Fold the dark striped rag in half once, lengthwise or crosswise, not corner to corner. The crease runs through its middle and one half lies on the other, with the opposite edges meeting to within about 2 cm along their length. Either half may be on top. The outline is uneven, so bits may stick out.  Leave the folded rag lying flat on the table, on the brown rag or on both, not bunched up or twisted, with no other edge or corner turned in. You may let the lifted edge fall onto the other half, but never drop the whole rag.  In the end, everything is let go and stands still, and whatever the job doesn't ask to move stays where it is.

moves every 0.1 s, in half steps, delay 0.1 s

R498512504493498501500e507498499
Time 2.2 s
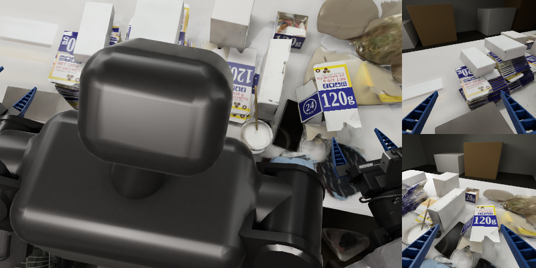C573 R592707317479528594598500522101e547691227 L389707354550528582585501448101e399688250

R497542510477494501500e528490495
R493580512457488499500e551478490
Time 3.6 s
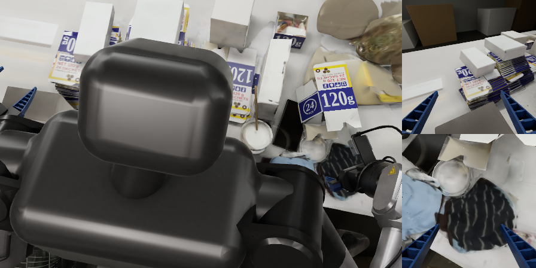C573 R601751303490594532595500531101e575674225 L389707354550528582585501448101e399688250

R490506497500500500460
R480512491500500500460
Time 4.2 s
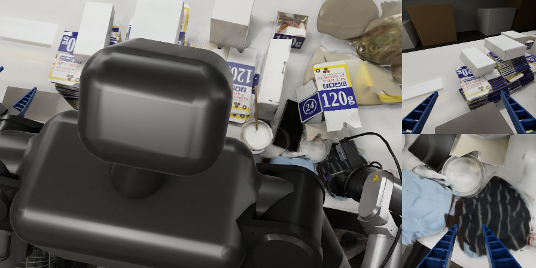C573 R594755301490594533595499531035e571675222 L389707354550528582585501448101e399688250

R483526489
R491518495
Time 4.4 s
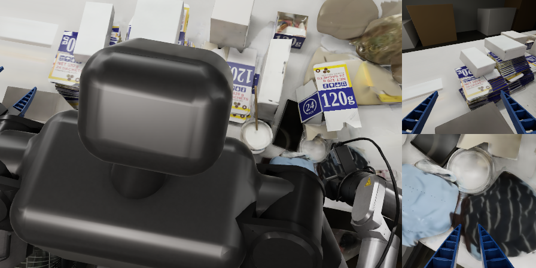C573 R591759299490594533595500531026e569675221 L389707354550528582585501448101e399688250

R501510498500500500474
R500504500500500500474
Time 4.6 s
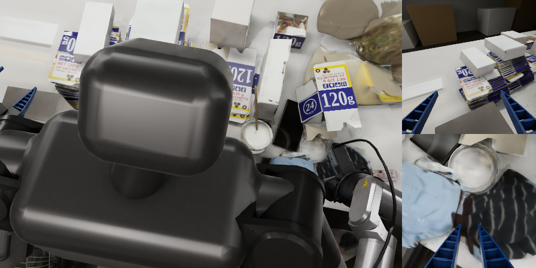C573 R591760299490594533595500531020e568675221 L389707354550528582585501448101e399688250

R500502500500500500487
R498502499500500500492
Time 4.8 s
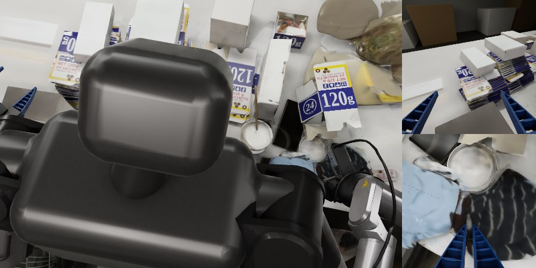C573 R591760299490594533595500531009e568676221 L389707354550528582585501448101e399688250

R498502499500500500492
R498502499500500500492
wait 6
R498482499
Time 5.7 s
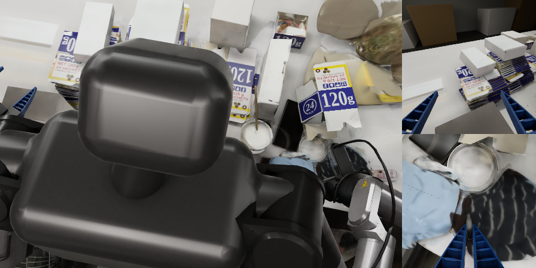C573 R591760299490594533595500531009e568676220 L389707354550528582585501448101e399688250

R496466498
R516442504
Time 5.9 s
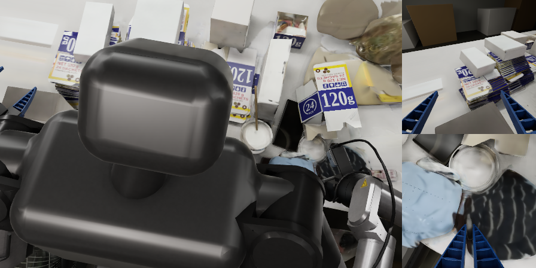C573 R590757298489594533595500531009e569674220 L389707354550528582585501448101e399688250

R534428509
R563436519
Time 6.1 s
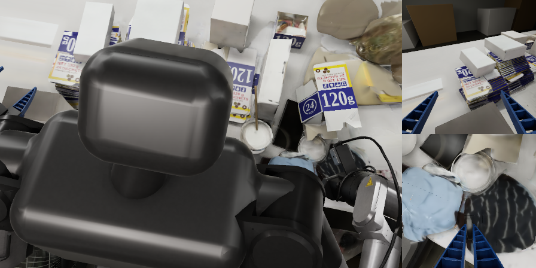C573 R592750299489594532595501531009e571672220 L389707354550528582585501448101e399688250

R580450524
R589480529e561472543
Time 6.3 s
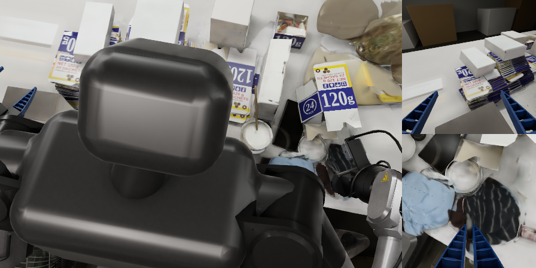C573 R600746301489594532595501531009e576669222 L389707354550528582585501448101e399688250

R589504533e557480550
R572534524
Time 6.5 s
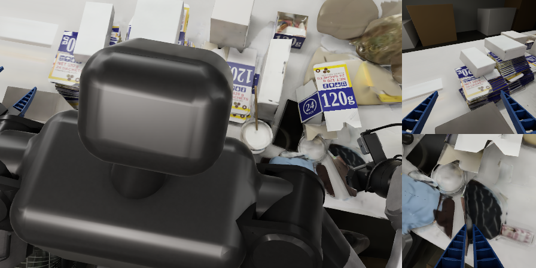C573 R606746303489594533595500531009e580668226 L389707354550528582585501448101e399688250

R557550520
R535552515
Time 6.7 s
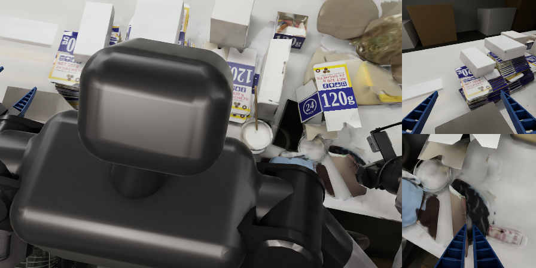C573 R614752305490594532595500531009e584669232 L389707354550528582585501448101e399688250

R525548514
R508530507
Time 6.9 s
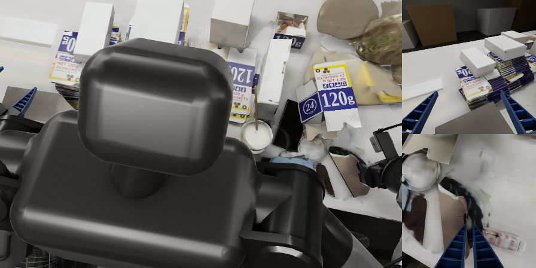C573 R617757306490594532595500531009e585671235 L389707354550528582585501448101e399688250

R503508506
R502498505
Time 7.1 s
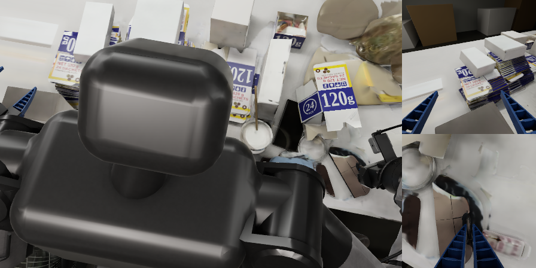C573 R617758307490594532595500531009e585672236 L389707354550528582585501448101e399688250

R503498504
hold
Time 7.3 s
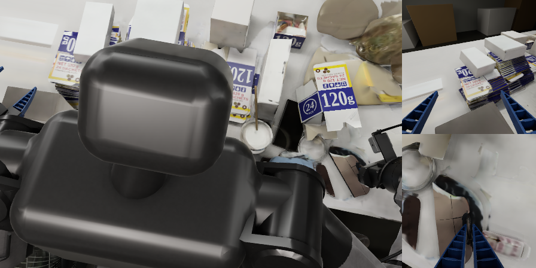C573 R617758307490594533595500531009e585672236 L389707354550528582585501448101e399688250

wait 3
R502498501500500500514
R502498501500500500512
R500500500500500500509
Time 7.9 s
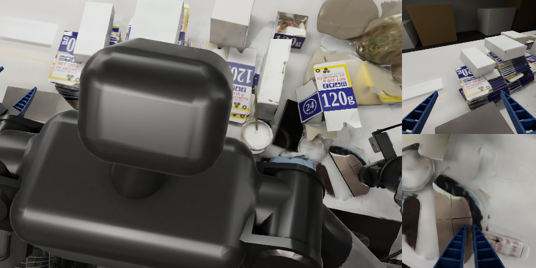C573 R617758307490594533595500531019e585672236 L389707354550528582585501448101e399688250

hold
hold
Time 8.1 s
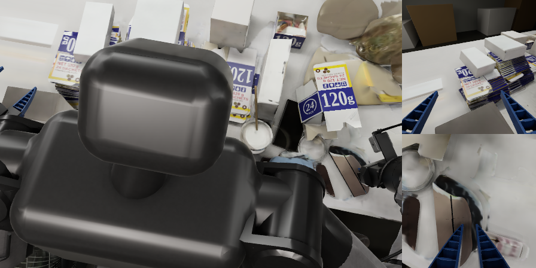C573 R617758307490594533595500531019e585672236 L389707354550528582585501448101e399688250

hold
R500478500500500500521
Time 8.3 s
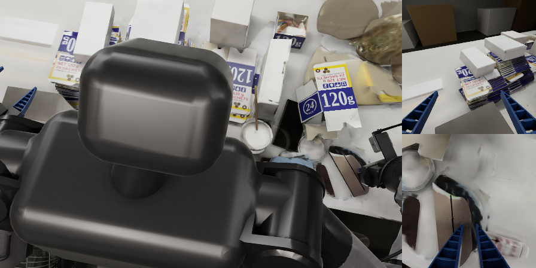C573 R617758307490594533595500531019e585672236 L389707354550528582585501448101e399688250

R500456500500500500521
R503428499500500500526
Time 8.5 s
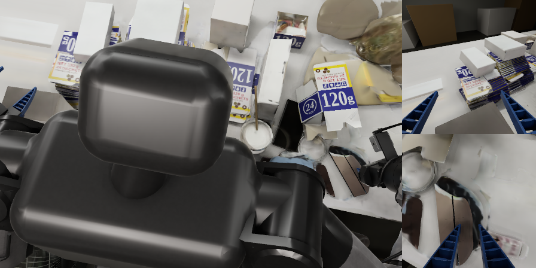C573 R617753308489594533595500531038e586670235 L389707354550528582585501448101e399688250

R502414496500500500516
R505424498499500497509
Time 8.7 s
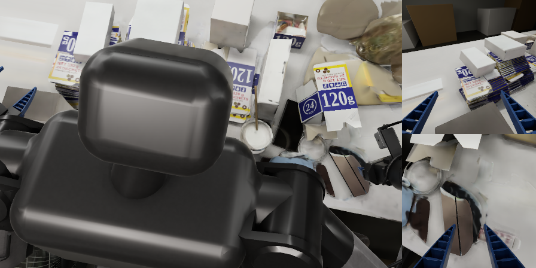C573 R617745307489594533595501531053e587667233 L389707354550528582585501448101e399688250

R504444497
R501472498e512468491
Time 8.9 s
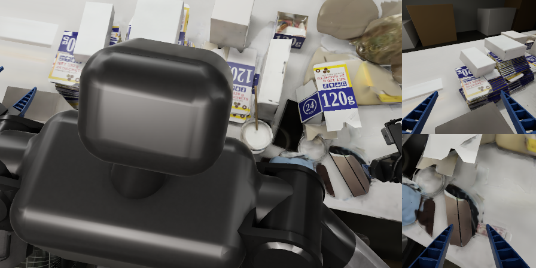C573 R617739307490594532595500530055e588663232 L389707354550528582585501448101e399688250

R501490498e508476493
R499502493
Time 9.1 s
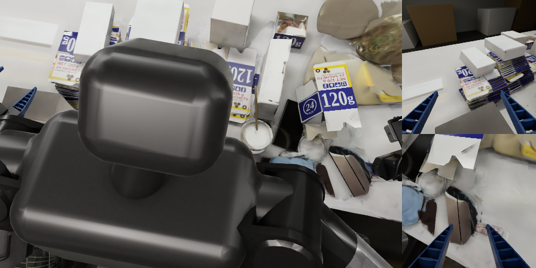C573 R618737308490594533595499530055e589661231 L389707354550528582585501448101e399688250

R497502496
hold
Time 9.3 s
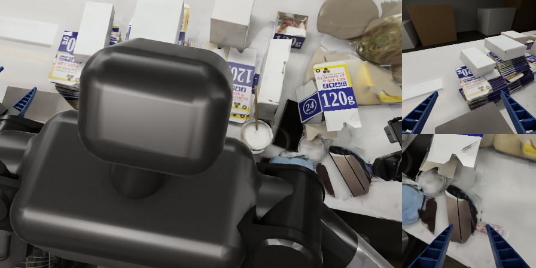C573 R618737307490594533595500530055e589661231 L389707354550528582585501448101e399688250

hold
hold
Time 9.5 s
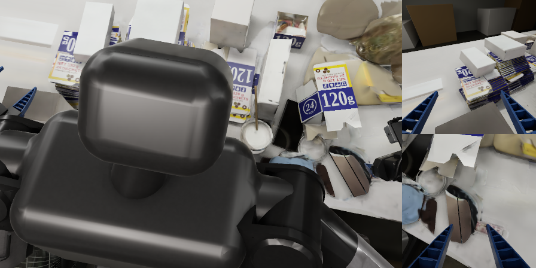C573 R618737307490594532595500530055e589661231 L389707354550528582585501448101e399688250

hold
hold
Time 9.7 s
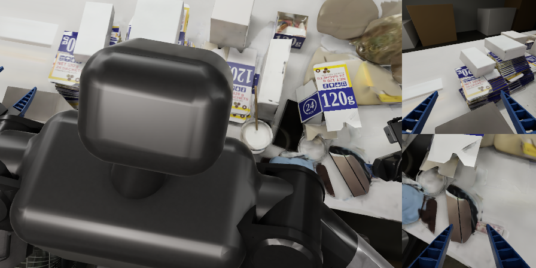C573 R617737307490594532595500531055e589661231 L389707354550528582585501448101e399688250

hold
hold
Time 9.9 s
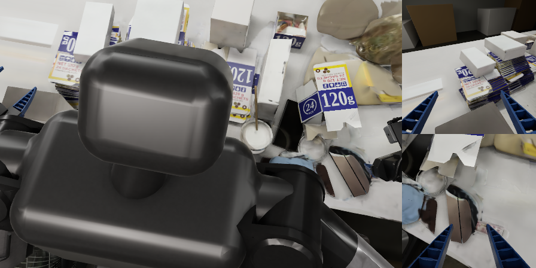C573 R617737307490594532595500531055e589661231 L389707354550528582585501448101e399688250

hold
hold
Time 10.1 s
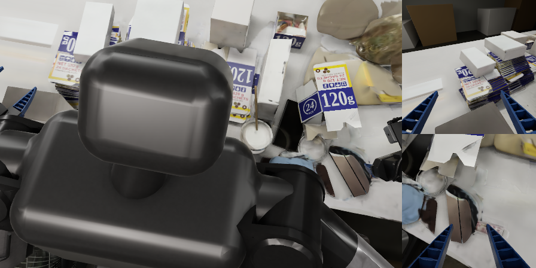C573 R617737307490594532595500531055e589661231 L389707354550528582585501448101e399688250

hold
hold
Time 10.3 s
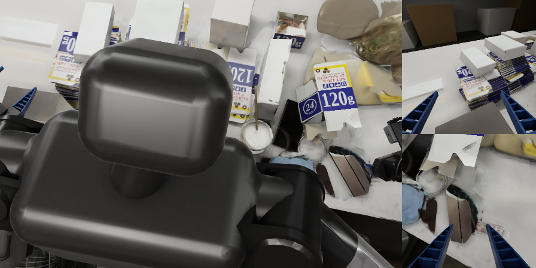C573 R617737307490594532595500531055e589661231 L389707354550528582585501448101e399688250

done
